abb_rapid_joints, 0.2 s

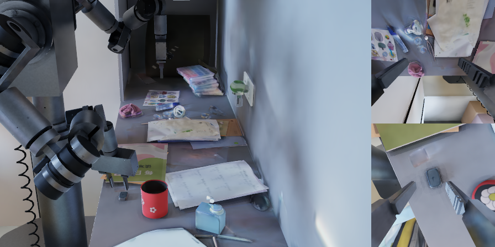R joints 137 -69 -10 112 34 -69 -150, 239 -181 56, 10 27 -96, 94 -35 0, 44. L joints -127 -60 131 -114 -51 116 -54, 383 442 243, 0 0 -100, 0 -100 0, 78. Camera 387 -1431 818, 5 91 -40, 100 -5 0
T_ROB_R: MoveAbsJ [136.7,-69.0,-10.4,111.6,34.4,-69.3,-150.1], vmax, fine, tool0;
T_ROB_R: g_MoveTo 43.7;
T_ROB_L: MoveAbsJ [-126.6,-59.6,131.4,-114.1,-51.1,116.3,-54.1], vmax, fine, tool0;
T_ROB_L: g_MoveTo 77.9;

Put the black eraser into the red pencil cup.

T_ROB_R: MoveAbsJ [136.5,-69.7,-13.9,106.3,33.2,-63.5,-149.7], vmax, fine, tool0;
T_ROB_R: g_MoveTo 43.5;
T_ROB_L: g_MoveTo 76.8;
